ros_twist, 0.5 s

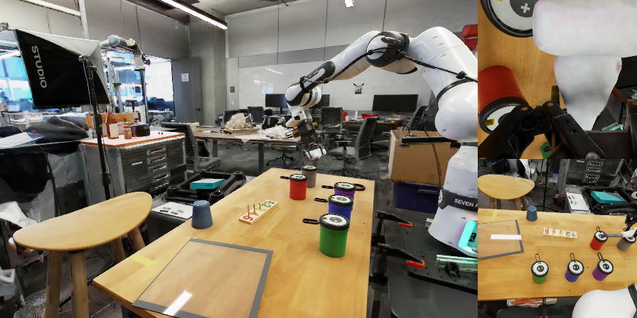R 461 -318 179, -46 30 -84, -89 -23 41, 47. Camera 251 832 426, 46 -86 -23, -88 -48 -1

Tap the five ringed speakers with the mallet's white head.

twist: {linear: {x: 0.001, y: 0.000, z: -0.001}, angular: {x: 0.00, y: 0.00, z: 0.00}}
gripper: {position: 0.007}
